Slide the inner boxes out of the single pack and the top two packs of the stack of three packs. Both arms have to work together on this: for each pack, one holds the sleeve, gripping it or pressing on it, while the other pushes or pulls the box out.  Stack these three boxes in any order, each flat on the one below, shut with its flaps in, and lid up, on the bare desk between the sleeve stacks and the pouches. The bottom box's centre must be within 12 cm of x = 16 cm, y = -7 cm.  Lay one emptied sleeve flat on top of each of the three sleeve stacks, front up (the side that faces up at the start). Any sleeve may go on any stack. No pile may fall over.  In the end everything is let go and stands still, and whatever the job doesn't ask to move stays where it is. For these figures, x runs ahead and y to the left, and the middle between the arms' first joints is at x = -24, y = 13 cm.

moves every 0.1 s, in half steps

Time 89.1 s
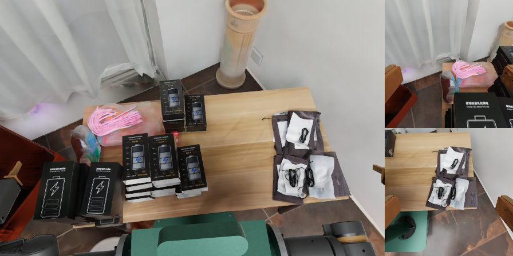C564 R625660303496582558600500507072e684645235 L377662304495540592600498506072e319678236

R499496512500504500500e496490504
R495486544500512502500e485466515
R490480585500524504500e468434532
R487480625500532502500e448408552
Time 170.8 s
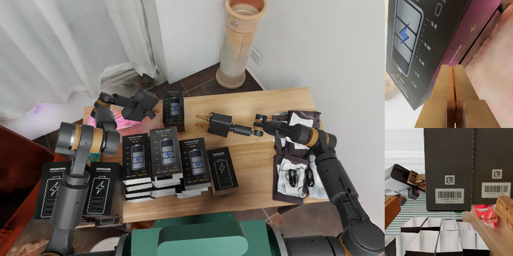C564 R504768392403500523500600499072e596702343 L460757398553581525433558454000e440657318

hold
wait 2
L497524514502492506500e510516501
L491564539505478518500e530544502
L493568538505478518500e534548501
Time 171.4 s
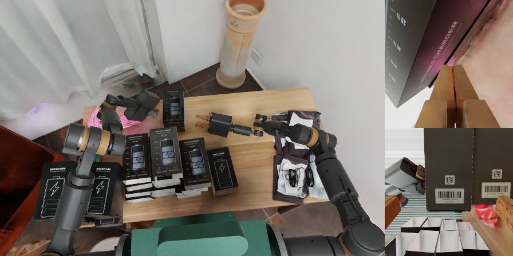C564 R504768392403500523500600499072e596702343 L459765404543584532434554448000e444661318

L501534514501490508500e516526501
L502508500
hold
hold
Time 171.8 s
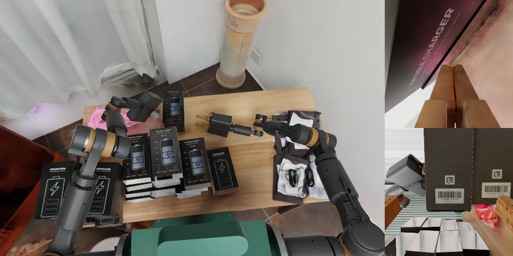C564 R504768392403500523500600499072e596702343 L459768405540585534434553446000e446664318

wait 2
L512500501
L522500504
L526500504
L526500502
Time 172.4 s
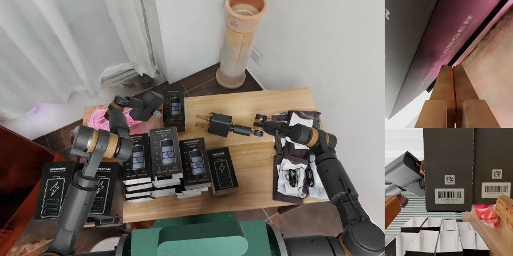C564 R504768392403500523500600499072e596702343 L463767406540585534434553446000e448665317

L526500500
L528500500
L528500502
L526500502
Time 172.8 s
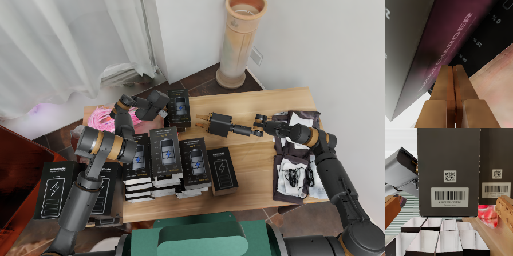C564 R504768392403500523500600499072e596702343 L469767406540585534434553446000e450666316

L514500499
L494492498
L480484498
L474458500
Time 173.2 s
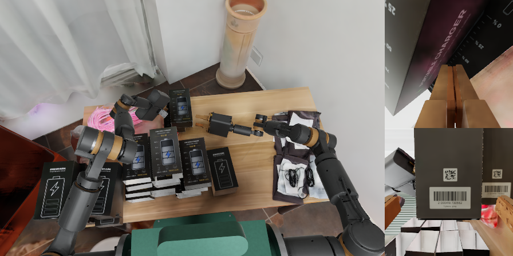C564 R504768392403500523500600499072e596702343 L468765405540585534434553446000e450664315

L472434500
L484456503
L496488502
hold
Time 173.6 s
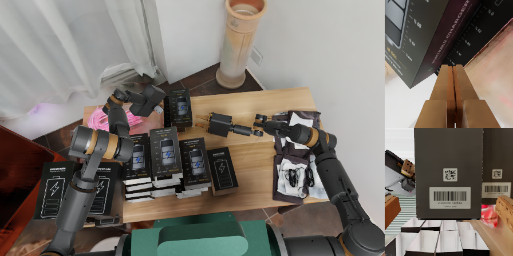C564 R504768392403500523500600499072e596702343 L465757406540585534434553446000e449659314

hold
hold
R490500505
R479500510500496500500
R481500507
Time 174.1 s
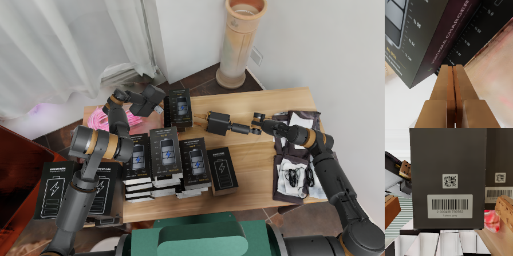C564 R501768394403500522500600499072e594704342 L465757406540585534434553446000e449659314

R479502506
R475500506
R482500503
R480500504
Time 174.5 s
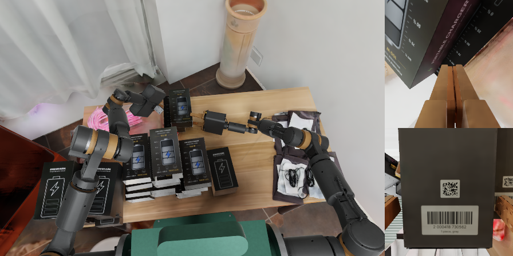C564 R497768395402500522500600499072e591705342 L465757406540585534434553446000e449659314

R475500506
R480500502
R492500499500498500495
R498500500500498500495
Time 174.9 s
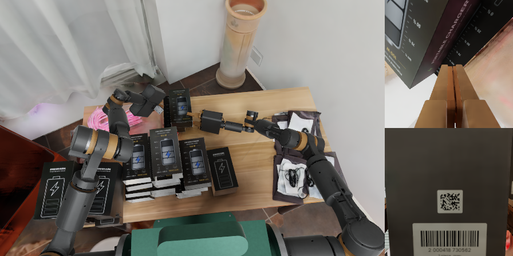C564 R494768396402500521500600499068e588707341 L465757406540585534434553446000e449659314

R500500500500500500493
R500500498500500500493
R500500500500500500493
R500500500500500500493
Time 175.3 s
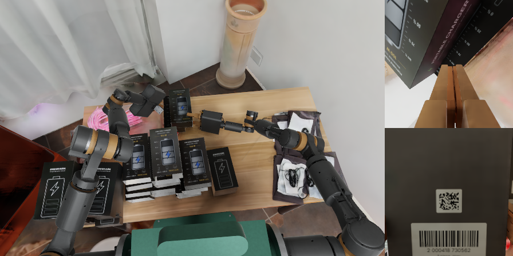C564 R493768395402500521500600499062e588707341 L465757406540585534434553446000e449659314

R500500500500500500495
R500500500500500500495
R502480502500500500506 L500484494500506494540
R504460506 L503470488503510488540
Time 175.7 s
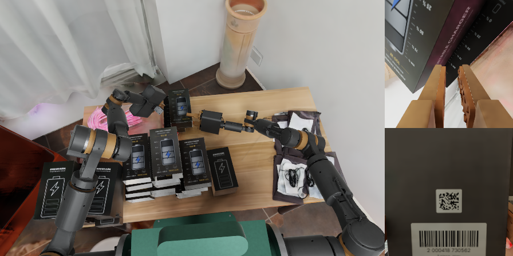C564 R493766395402501521501600498062e589703342 L465756404544584533434555449014e447657314

R520432500 L504448478505512480533
R537412489 L502430468506518476522
R550414480 L502422470506520474511
R560420472 L502422470506518474500
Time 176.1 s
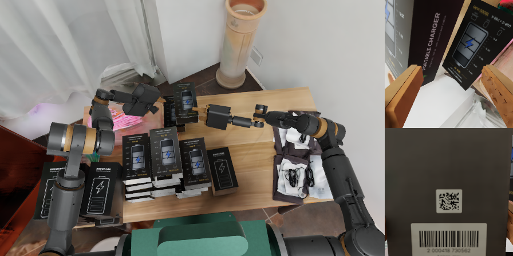C564 R501749392402500521500600498062e598684344 L466741398562573529438568460042e439648314

R565424469 L504424468508518475500
R567426469 L506424468508520473500
R567428465500498500500 L506426468506518472500
R565430463 L507428466506518474500
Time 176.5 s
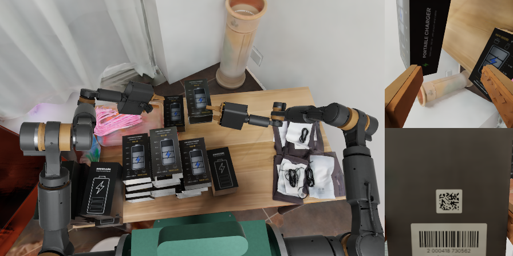C564 R516733384402500520500600498062e610666341 L468725390580557521449582473042e428641314

R559428456502494500500 L511430467506520474500
R556428450502488500500 L515432467506520474500
R549432441500482500500 L521438465508520475500
R539434435500476500500 L527442466508518475500
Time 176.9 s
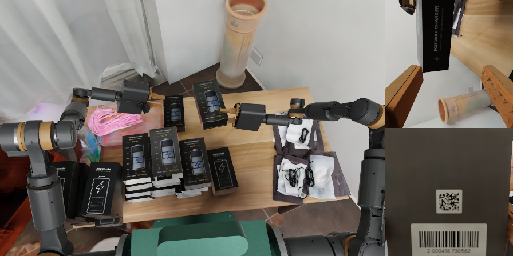C564 R527719371400501508501600499062e619651336 L472711382592539510463591484042e420638314

R525442430500472500500 L535448465506518474500
R516448427502468500500 L541450463506520474500
R506466448502476500500 L532468474503514482500
R500482472500486500500 L521484486503508488500
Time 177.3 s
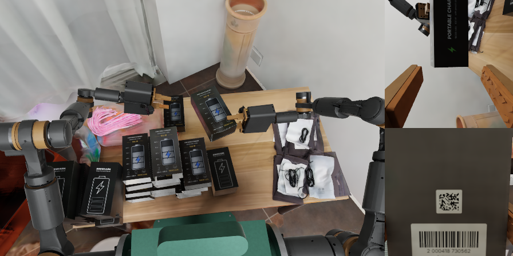C564 R530709358401500488501600499062e620644332 L480702375597524499476597491042e417638314

R500486478500488500500 L519488485503508490500
R500486476500488500500 L519488485503508492500
R500488476500488500500 L519486487503508492500
R500488478500488500500 L517488489503506492500
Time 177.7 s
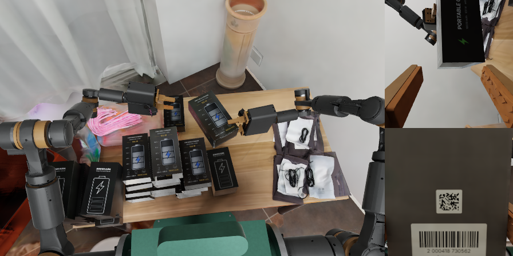C564 R530707353402501479501600499062e618642331 L484699372598518494482598495042e417640315

R498488480500490500500 L517490489503506492500
R497490482500490500500 L519490487501506492500
R499490482500490500500 L517490489501504492500
R499492484502492500500 L515492491502504494500
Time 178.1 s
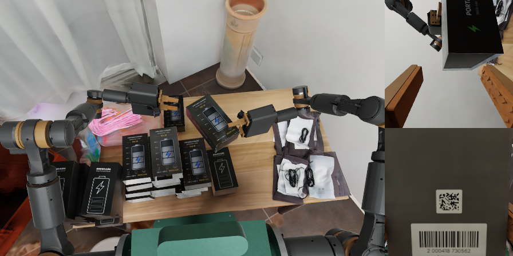C564 R530705349404501471501600499062e617641331 L487697370599512491488599496042e417641316

R499492484500492500500 L513494491502506494500
R499494486500492500500 L513494491500504494500
R499494488 L511494493500504496500
R499494490500496500500 L511494493502504496500
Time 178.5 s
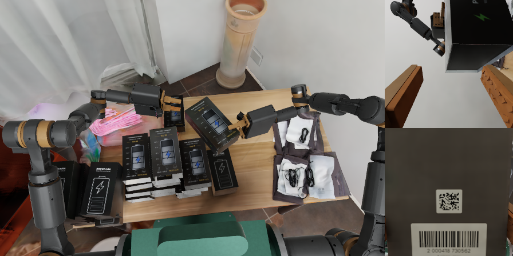C564 R530703346406501467501600499062e616640330 L490695368599508487492600498042e417642316

R499494490500494500500 L510496495
R499496492500494500500 L508496495500502496500
R499496492 L506496494
R501496492500496500500 L506498496500502498500
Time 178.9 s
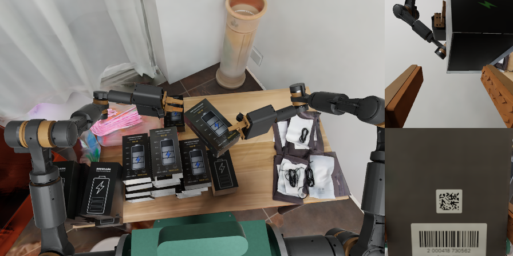C564 R530702344407501463501600499062e615640330 L491694367599506486494600498042e418643317

R501496492 L506496496502504496500
R498498494500498500500 L504496496
R498496496 L504498496
R500496496500496502500 L504498496500502498500
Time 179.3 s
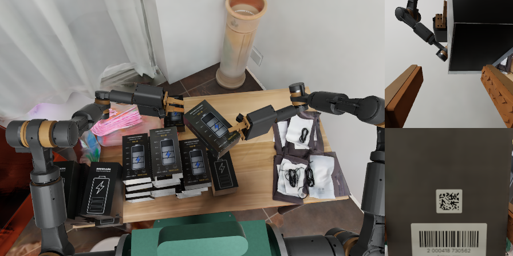C564 R530701343408500461501600499062e615639330 L493694366599504484496600499042e418644317

R500498494 L504498498
R498500496 L504498498
R500498496500498500500 L504498498
R500498496 L504498498500502498500
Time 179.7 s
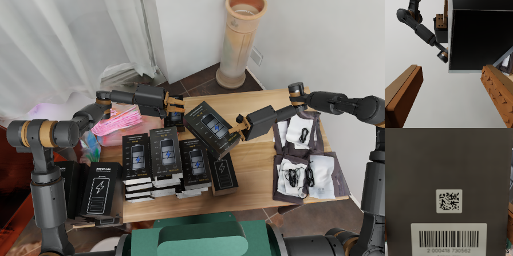C564 R530701342408500460501600499062e614639330 L493693366599503483497600499042e418644317

R498498496500498500500 L504498496
R500496496 L504498496
R500496496502498500500 L502498498500502498500
R500498496 L502498498
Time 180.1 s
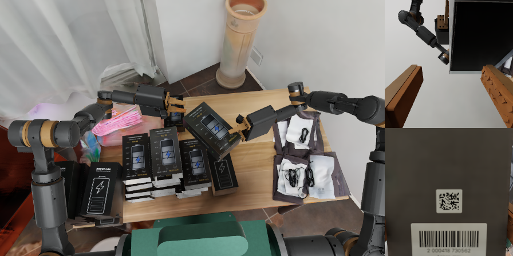C564 R530701341409500459501600499062e614639330 L494693365598502482498600499042e418644317

R498498496500498500500 L504498498
R498498496 L504498498502500498500
R500498498500498500500
hold
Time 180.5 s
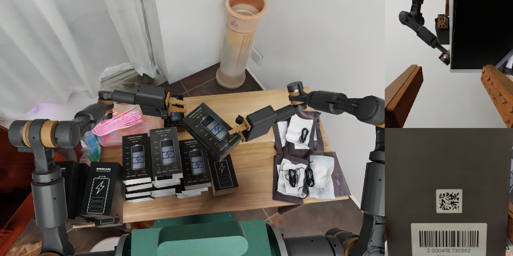C564 R530700340409500457501600499062e614639330 L495692365598501482499600501042e419644317

hold
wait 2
L509500493500502500500
L517500485
L513500491
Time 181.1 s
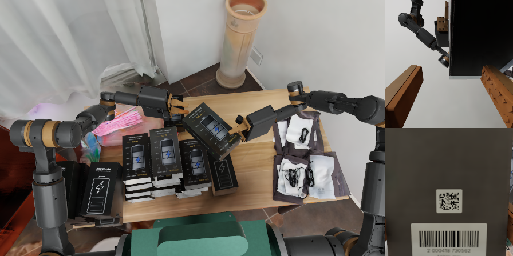C564 R530700340410500457501600499062e614639330 L497693363598501481499600500042e420644317

L511500491
L513500487
L511500487
L511500489
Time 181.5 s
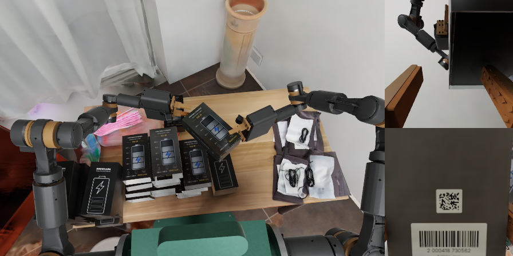C564 R530700340410500457501600499062e614639330 L499693361598501481499600500042e421643316

L511500489
L509500489
L509500491
L509498493
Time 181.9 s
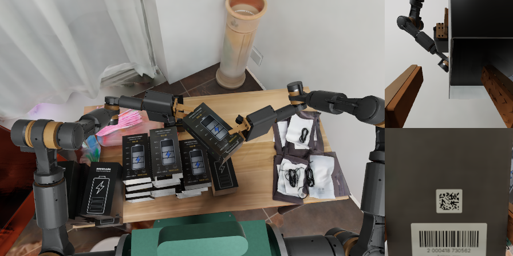C564 R530700340410500457501600499062e614639330 L501693359598501481499600500042e422642315

L504498494
L504500494
L506500494
L506500494
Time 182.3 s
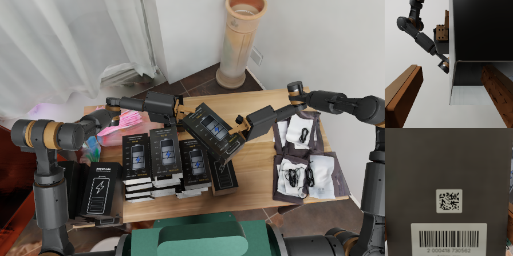C564 R530700340410500457501600499062e614639330 L502693358598501481499600500042e423641314

L504500494
L504500494
L504500496
L504500496
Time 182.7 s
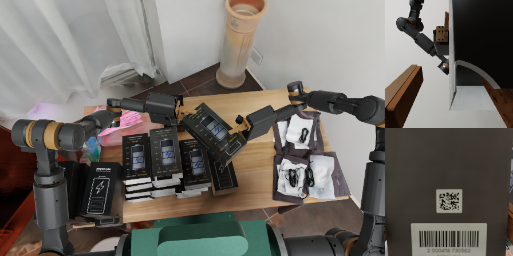C564 R530700340410500457501600499062e614639330 L503693357598501481499600500042e423640314

L504500496
L502500496
L500500500500488500495
L500500506500476500495
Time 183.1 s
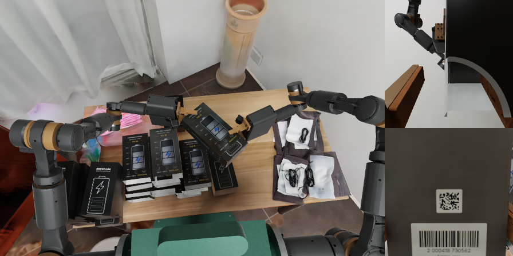C564 R530700340410500457501600499062e614639330 L504693357599501488499600500039e424638312

L500496504500482500490
L498498502500484500490
L498500504500480500490
L498498504500482500490
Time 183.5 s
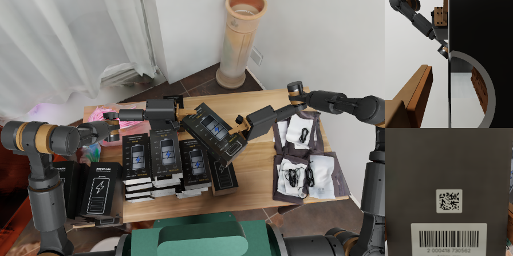C564 R530700340410500457501600499062e614639330 L503693358600501502499600500026e424633308

L498498504500484500490
L498498504500484500490
L500498504500484500490
L500498502500488500493
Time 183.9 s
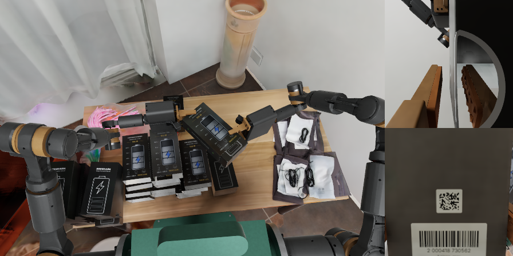C564 R530700340410500457501600499062e614639330 L503693359599501515499600500013e425629305

L500500498500496500493
L500500498500500500494
L500500500500500500495
hold
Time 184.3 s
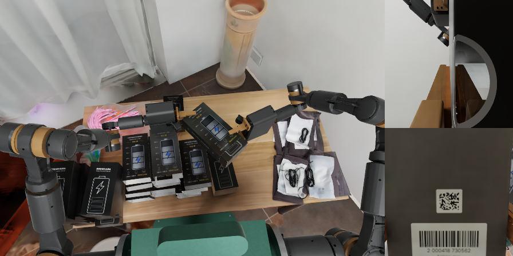C564 R530700340410500457501600499062e614639330 L503692359599501516499600500002e426629305

hold
hold
hold
L500500500500500500505
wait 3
R500500500500500500514
R500500500500500500510
